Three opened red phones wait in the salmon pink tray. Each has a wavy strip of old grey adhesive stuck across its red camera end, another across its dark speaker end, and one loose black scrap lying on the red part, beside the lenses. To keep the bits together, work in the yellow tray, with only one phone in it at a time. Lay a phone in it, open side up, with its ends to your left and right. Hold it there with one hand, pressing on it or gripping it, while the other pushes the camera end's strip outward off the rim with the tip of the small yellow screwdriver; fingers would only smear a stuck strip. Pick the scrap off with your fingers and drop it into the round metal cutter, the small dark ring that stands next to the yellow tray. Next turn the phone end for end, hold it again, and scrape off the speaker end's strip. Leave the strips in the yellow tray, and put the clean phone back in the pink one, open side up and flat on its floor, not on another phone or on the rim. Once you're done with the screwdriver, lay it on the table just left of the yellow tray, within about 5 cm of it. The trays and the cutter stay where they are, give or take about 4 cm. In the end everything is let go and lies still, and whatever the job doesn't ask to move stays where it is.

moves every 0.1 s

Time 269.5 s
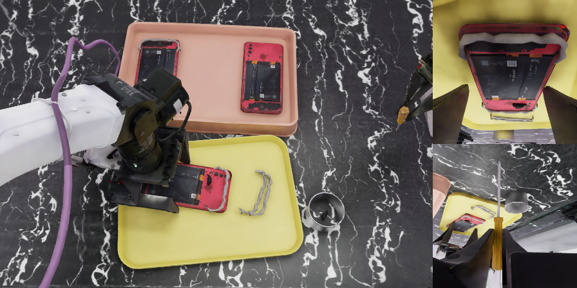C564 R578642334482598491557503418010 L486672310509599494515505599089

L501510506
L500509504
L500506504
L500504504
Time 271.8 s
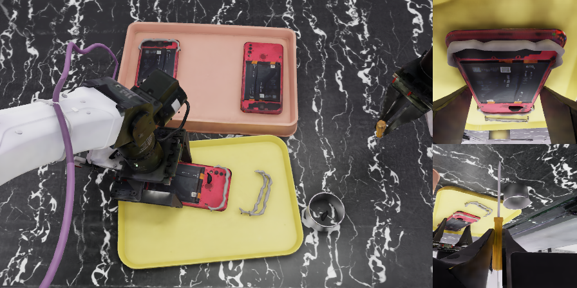C564 R568645329483598486559499419010 L487674312512599496514502599081

R464497492505504500490 L500502500501500500482
R464499492504505501490 L499503499500500501482
R462501492503505501490 L498503499500500501482
R456503488502504501490 L497504498
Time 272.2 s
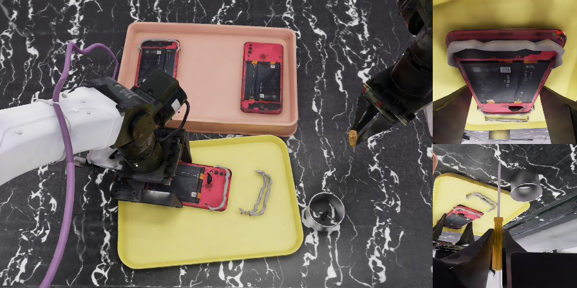C564 R557646325484598488558500419010 L487674312512599496514502599081

R462500491502503501490 L497504498
R462499491503504502490 L496504497500500502490
R462500491503505502490 L495505496499500503490
R457502487502504501490 L495506496499500504490
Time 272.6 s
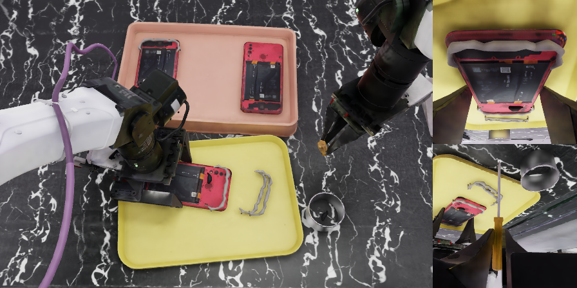C564 R546647321484598488558500419010 L487674312513599496514502599081

R462500489502503502490 L494506496499500504490
R462500490502504502490 L494506496499500504490
R462500490502505502490 L494506496499500504490
R456501487502504502490 L494505496499500504490
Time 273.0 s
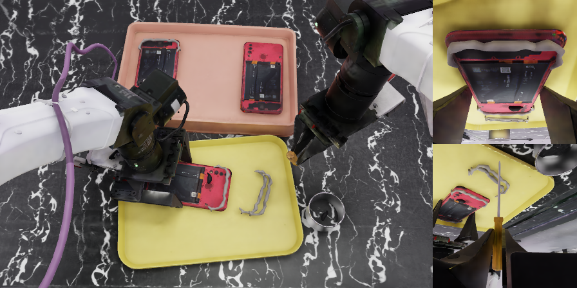C564 R537649318484598488558500419010 L487674312513599496514502599081

R462499488502503502490 L494506496499500504490
R462500489502504502490 L494506496499500504490
R462501490501505502490 L494506496499500504490
R456502488501504502490 L494506496499500504490
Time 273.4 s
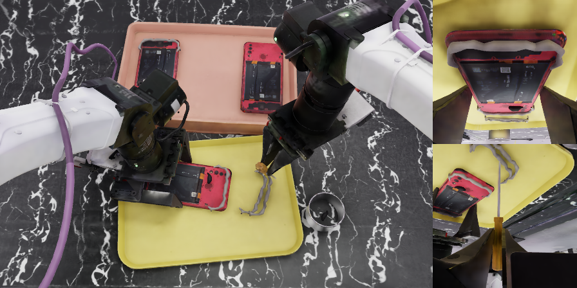C564 R524649314484598489558500419010 L487674312513599496514502599081

R462502489501503502490 L494506496499500504490
R464504495500504502490 L494506496499500504490
R468505501500505502490 L494506496499500504490
R468506503500504501490 L494506496499500504490
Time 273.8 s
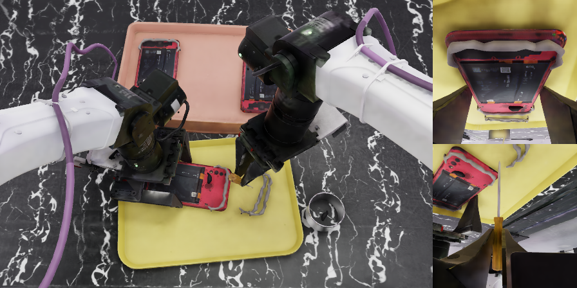C564 R515651310484598489558500418010 L487674312513599496514502599081

R469504503501503502490 L494506496499500504490
R473502504501502502490 L494506496499500504490
R478501506501502502490 L494506496499500504490
R481501506501502502490 L494506496499500504490
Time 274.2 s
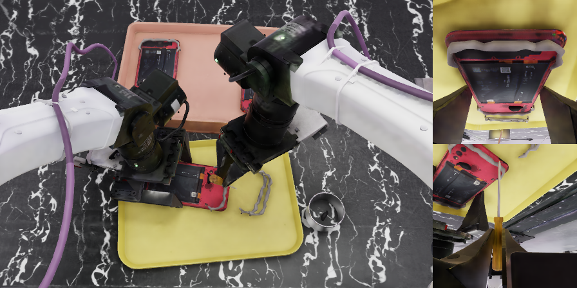C564 R508652311484598489557500418010 L487674312513599496514502599081

R482501505 L494506496499500504490
R483501504 L494506496499500504490
R483500504 L495506496499500504490
R483501504 L494506496499500504490
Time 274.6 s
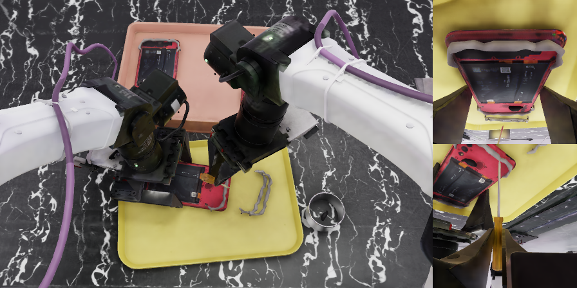C564 R506652311484598490557501418010 L487674312513599496514502599081

R486500503 L494506496499500504490
R488500503 L494506496499500504490
R491499503 L494506496499500504490
R492499503 L494506496499500504490
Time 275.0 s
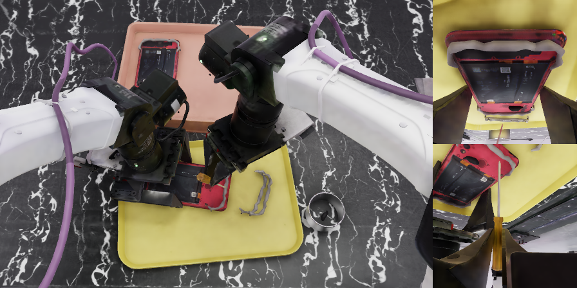C564 R504653311484598490557501418010 L487674312513599496514502599081

R492499503 L494506496499500504490
R492499502 L494506496499500504490
R493499502 L494506496499500504490
R495500501 L494506496499500504490
R497499501 L494506496499500504490
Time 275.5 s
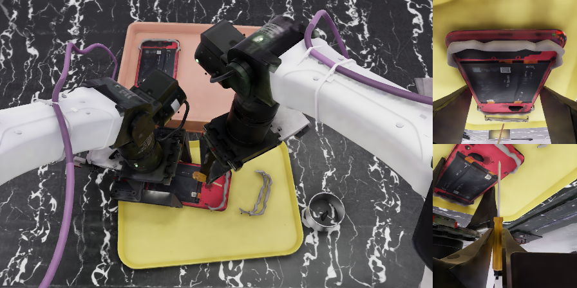C564 R503653312483598491556502417010 L487674312513599496514502599081

L494506496499500504490
L494506496499500504490
L494506496499500504490
L494506496499500504490
L494506496499500504490
R500507501 L497504498499500502490
R499513502 L500503500500499500490
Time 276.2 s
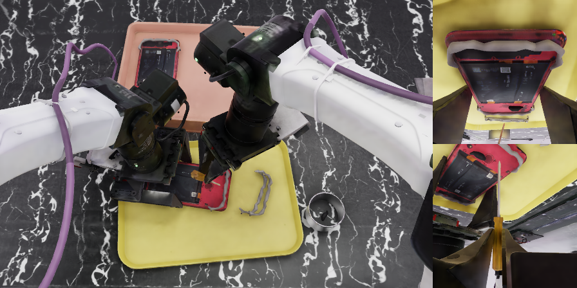C564 R502653312482598491556502417010 L487674312513599496514502599081

R499512502 L500503500
R500513501 L500503500
R502513498 L500504500
R504511497 L500504500
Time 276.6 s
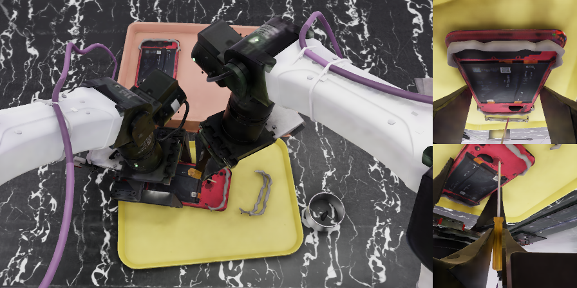C564 R501654314481598492556504417010 L487674312513599496514502599081

R505511496 L500504500
R508509495 L500503500
R511509495 L500504500
R513508495 L499503500
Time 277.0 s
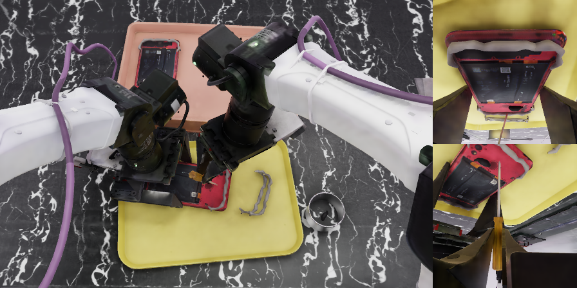C564 R501656313482598491556503417010 L487674312513599496514502599081

R515505496 L500503500
R512501497 L500504500
R513500497 L499504500
R515501496 L500503500
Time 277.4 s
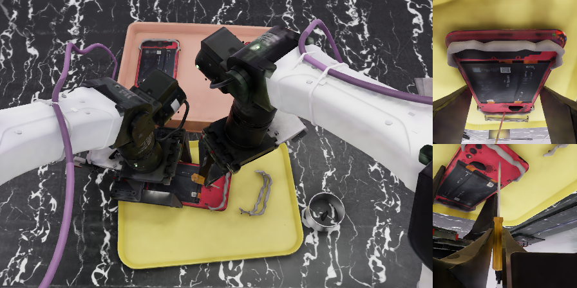C564 R502657313481598490555502417010 L487674312513599496514502599081

R516501496 L500503500
R517501496 L499504500
R515500496 L500504500
R514500496 L500504500
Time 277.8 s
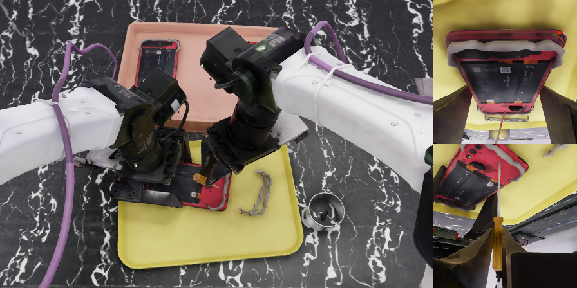C564 R502657313480597490555503417010 L487674312513599496514502599081

R514500496 L499503500
R513500496 L500503500
R513500496 L500504500
R512500497 L499504500
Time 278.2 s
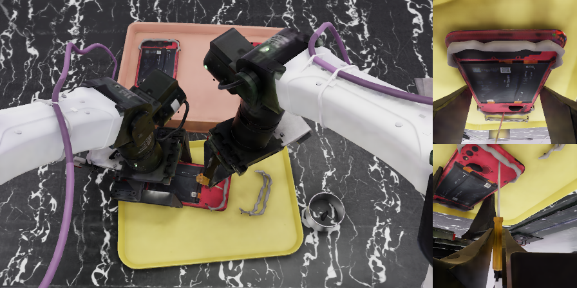C564 R504657312480597490556503417010 L487674312513599496514502599081

R509500498 L500503500
R506500499 L500503500
R505500499 L500503500
R504500499 L500504500
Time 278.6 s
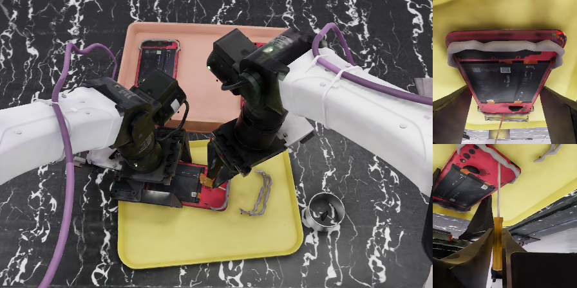C564 R505657312480598490557503418010 L487674312513599496514502599081

R503500500 L499504500
R502500500 L499503500
L500503500
L500504500
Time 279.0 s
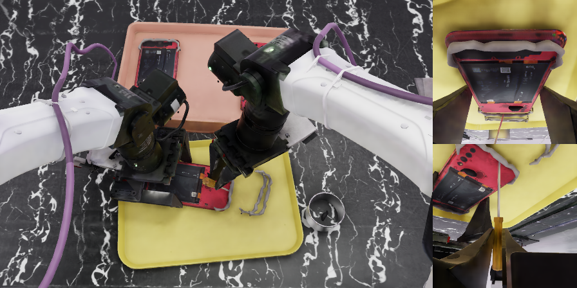C564 R506657311482598490557502418010 L487674312513599496514502599081

L499504500
L500503500
L500503500
L499504500
L499503500
L500503500
L500504500
R501499502 L500503500
R504500503 L500503501
R504500502 L500503501
R504500502 L500503501
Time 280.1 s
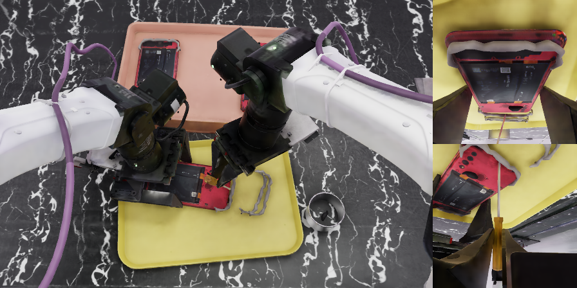C564 R507657313482598491556502417010 L487674312513599496514502599081

R503500500 L500503501
R500500497 L500503501
R499501497 L500503501
R498501497 L500503501
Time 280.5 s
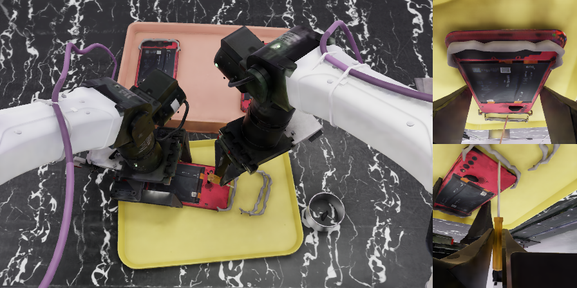C564 R508657313483598491555502417010 L487674312513599496514502599081

R498500497 L500503501
R498500498 L500503501
R498500499 L500503501
L500503501
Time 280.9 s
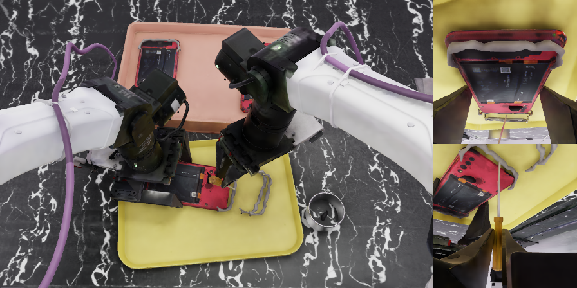C564 R509657312483598491556502417010 L487674312513599496514502599081

R498500501 L500503501
R498500500 L500503501
L500503501
L500503501
L500503501
L500503501
R497498500 L500503501
R496495499 L500503500
R495496500 L500503500
R494497501 L500503500
R494498502 L500503500
R494499502 L500503500
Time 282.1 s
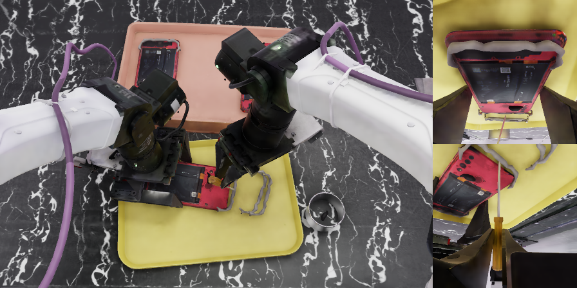C564 R508657312483598490556502417010 L487674312513599496514502599081

R494499502 L500503500
R494499502 L500503500
R494499502 L500503500
R495499502 L500503500
R495499502 L500503500
R495499502 L500503500
R496500502 L500503500
R498501501 L500503500
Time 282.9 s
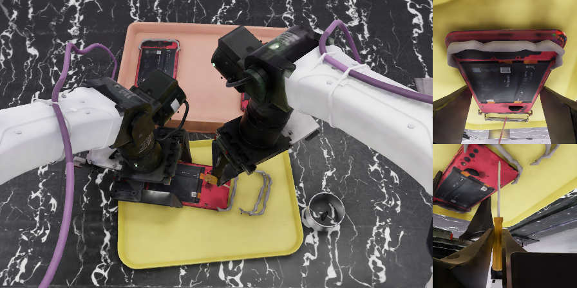C564 R507656312481598491557503418010 L487674312513599496514502599081

R500503501 L500503500
R501504500 L500503500
R501503500 L500503500
L500503500
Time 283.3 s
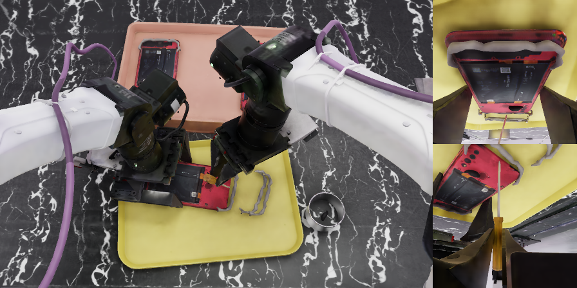C564 R506657313482598491556503417010 L487674312513599496514502599081

L500503500
L500503500
R501501499 L500503500
R502501498 L500503501
R502503498 L500503501
R503505498 L500503501
R504506497 L500503501
R504508497 L500503501
R504508497 L500502501
R504507498 L500500501500499500490
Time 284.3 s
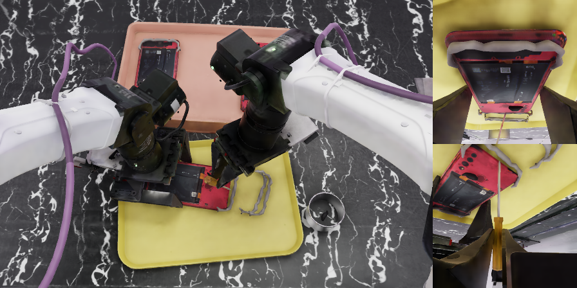C564 R507658312482598490556502417010 L487674312513599496514502599081

R507505498
R510504498
R516504497
R520502497
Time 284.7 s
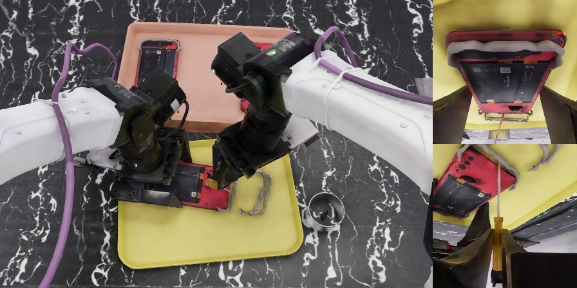C564 R507659312482598490556502417010 L487674312513599496514502599081

R526502495 L500501501500499500514
R531502494 L500500501500499500510
R534502494 L500493501500499500509
R535502493501498498490 L499487499
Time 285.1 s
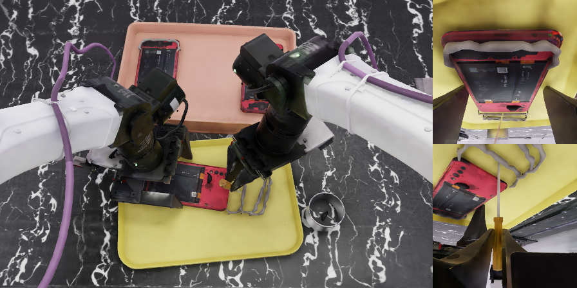C564 R513659311479597490554503416010 L487674313514599497513502599089

R529502494501497498490 L499474498500502501500
R522502494501497498490 L500461499500503500500
R518489496501497497490 L502456501501510500500
R517477496501497497490 L504454505502516498500
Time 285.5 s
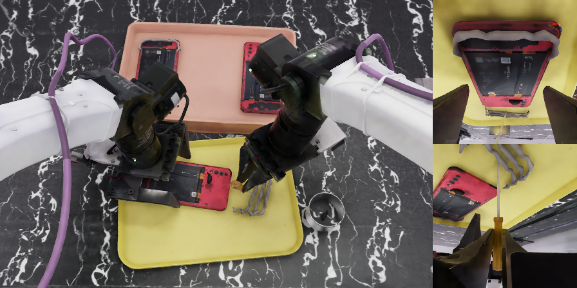C564 R517659311480597489555502416011 L487670313511599494516504599089

R534472504501498497490 L503462503502530497500
R548467513502498499490 L501471499501542498500
R565471520502498500490 L501480496500552498500
R574476521501496499490 L501487493499558498500
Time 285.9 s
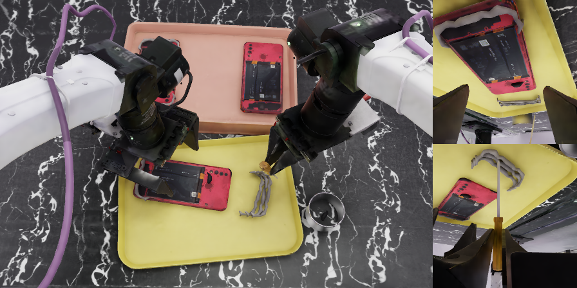C564 R527653316480597490552502414011 L487665314510599493541502591089

R575480519501494499490 L500487492499560498500
R573482517501492499490 L500485493500561497500
R572485516500491499490 L506484496504551500491
R572489516498491499490 L512485497509541503491
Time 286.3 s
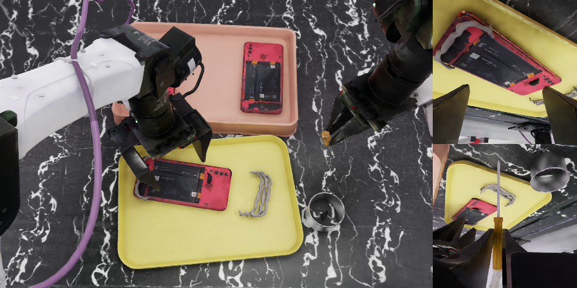C564 R552646327479598494549505413011 L485666314504599488583503556085

R572490516497491499490 L517486498514532505481
R572489515497491499490 L521487500518528506487
R560490509497491499490 L523487506522525506479
R547491503497491500490 L524487512524523504487
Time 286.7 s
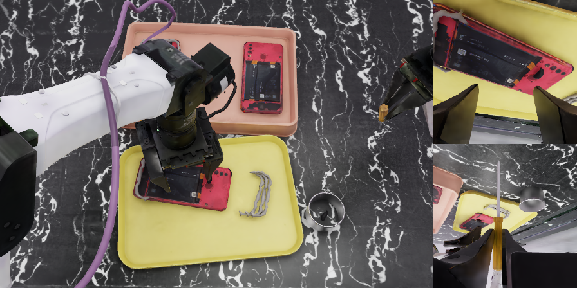C564 R574643336480598494550505413011 L489667311494600500595506532062

R527494494496491500490 L526486516526523502479
R512496490497492500490 L526486516527522501487
R504497489497494500490 L524486515526521500482
R503498490498496500490 L523483514526519499490
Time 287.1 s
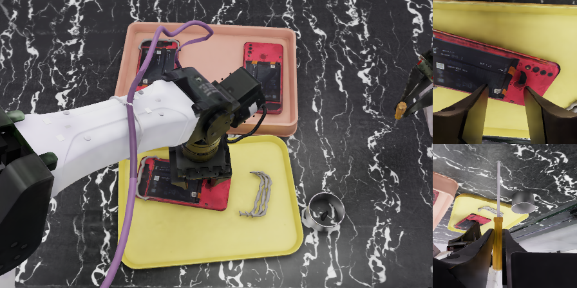C564 R578643336480598492553504415011 L493671311490598518599508513040

R503498492498496500490 L520477515521514496493
R503498493498497500490 L517472515517509494500
R503498493498497500490 L513473514512505494500
R503499496 L511474510509504494500
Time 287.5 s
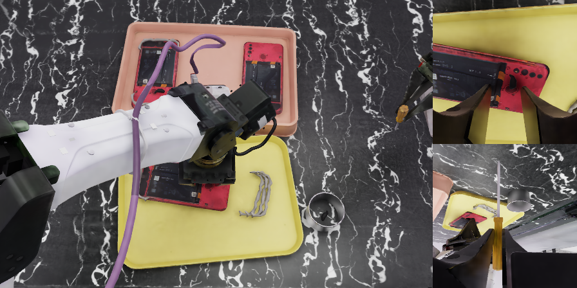C564 R578643334480597490555503417011 L495671313491596528600507506037

R502499498 L510474508508503495500
L510474507507503495500
L509476507506502495500
L508481505505502496500
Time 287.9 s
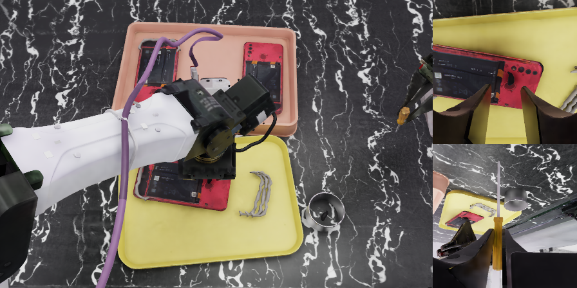C564 R578642334480597489557502418011 L496667314494594533600504505037

L507489503503501497500
L506495502
L504498502
L502500502
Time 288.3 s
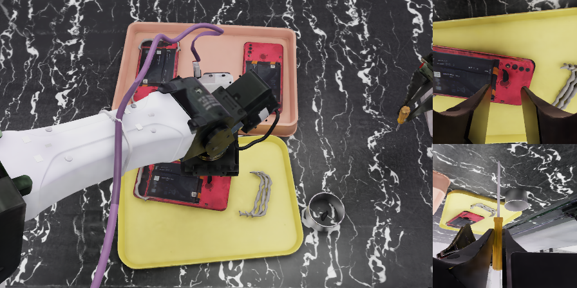C564 R578642334480597489557503418011 L497665315497594535600502504037

hold
L500503500
L499503500
L499503500
L499502500
L500502500
L500502499
L500502499
L500502499
L499508500499499500490
L499514501499498500490
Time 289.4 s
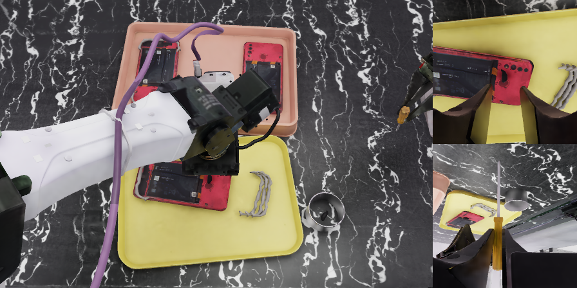C564 R578642334480597489557503418010 L498664315497593536600502504031

L499518501499498500492
L498521500
L495523498498498502500
L494523497498498502500
